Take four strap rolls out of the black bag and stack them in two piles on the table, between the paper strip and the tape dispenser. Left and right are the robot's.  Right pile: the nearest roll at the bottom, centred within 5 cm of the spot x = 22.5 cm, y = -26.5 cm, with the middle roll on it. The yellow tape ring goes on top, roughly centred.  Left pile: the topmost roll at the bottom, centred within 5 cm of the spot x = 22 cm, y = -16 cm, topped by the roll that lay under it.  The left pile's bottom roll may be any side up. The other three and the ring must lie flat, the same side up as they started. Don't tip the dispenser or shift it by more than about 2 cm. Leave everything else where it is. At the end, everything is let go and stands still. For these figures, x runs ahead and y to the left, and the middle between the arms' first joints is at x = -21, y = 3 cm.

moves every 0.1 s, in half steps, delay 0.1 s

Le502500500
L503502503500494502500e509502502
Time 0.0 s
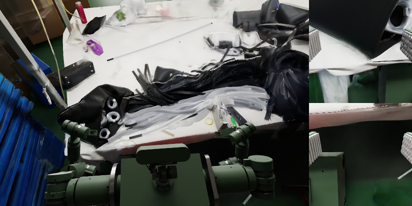C557 R608788370497596529600502505087e619775322 L390790371497597526600501508086e388772315

L505502505501488504500e515502503
L508502507501484504500e524502505
L510500508503480503500e532504505
L515498511505476505500e536504507
L517494511506472509500e542504507
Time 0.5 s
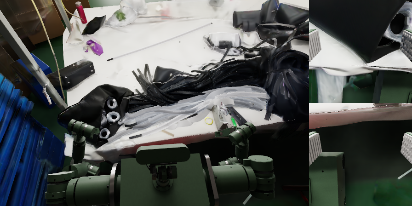C557 R608788370497596529600502505087e619775322 L391790373489596527597505523086e394772316

L519490510510470508500e546502506
L523482511514470507500e550502506
L527476511516468509500e553498507
L529468510518466508500e555496507
L528462508520468506500e555494507
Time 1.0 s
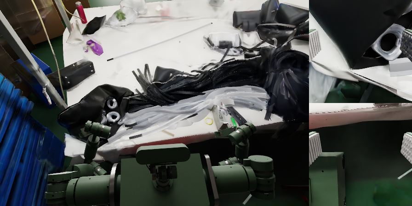C557 R608788370497596529600502505087e619775322 L396786375474591532587508549086e405773318

L530456506524468505500e554494505
L529450504527470502500e552492503
L529450500527472500500e549492502
L528450498527474500500e545490501
L526452496525476501500e541490499
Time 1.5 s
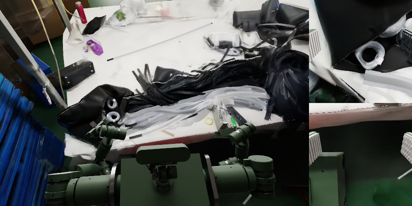C557 R608788370497596529600502505087e619775322 L404772376459581543567495574086e420770319

L521458493522480499500e535490501
L517464494520484498500e526492498
L513474495514488497500e520494500
L507486496508494498500e512496499
L504494499e504498499
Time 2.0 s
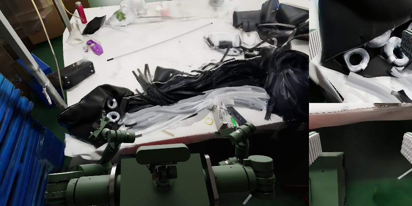C557 R608788370497596529600502505087e619775322 L408763375452573549554481582086e428769319

hold
hold
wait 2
L498504502499498504500e497504497
L498516511499496515500e492514481
L500536518499496525500e485528460
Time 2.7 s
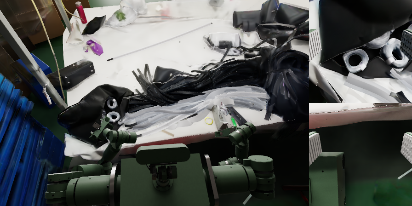C557 R608788370497596529600502505087e619775322 L408763376450571549553481582086e428769317

L507556523499500535500e480538443
L519576522498506539500e477542431
L530596518498512539500e476540425
L539608510497516535500e476534425
L540610497494518530500e479526433
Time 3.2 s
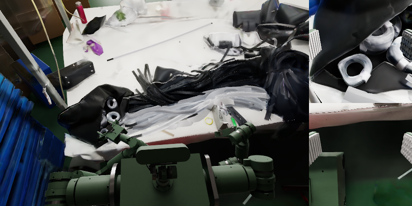C557 R608788370497596529600502505087e619775322 L414782382432551552561499579086e423778303

L535594490494518522500e484518446
L522562489497512513500e488512464
L509524494499504504500e495504487
L502504500
hold
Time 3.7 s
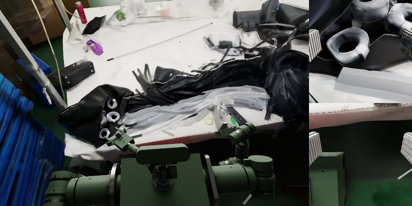C557 R608788370497596529600502505087e619775322 L420798381431543558568510573086e420782292

hold
hold
L493508506502500500460
L488518511504498501460
L486520511502496502462e513504473
L486518511502498500481e519502465
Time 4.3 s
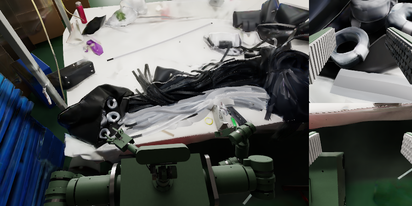C557 R608788370497596529600502505087e619775322 L419800383431542559567509573048e419782292

L492516502
L493512504502498500505
L491514508e514500481
L491512508502498502500e519500475
L490514502
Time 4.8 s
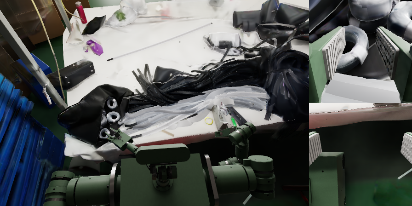C557 R608788370497596529600502505087e619775322 L416804385430541559566507574037e422783286

L491512506
L491510506502498500500
L493508506e512498487
L495506505e513498485
L495508503
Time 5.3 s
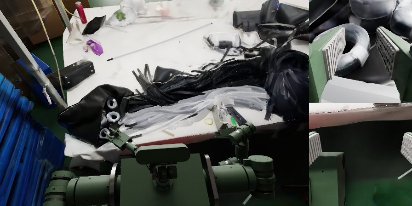C557 R608788370497596529600502505087e619775322 L414807387429540558565506575037e423783284

L493506506
L493504504
L495504503
L497504505
L497504503e509498492
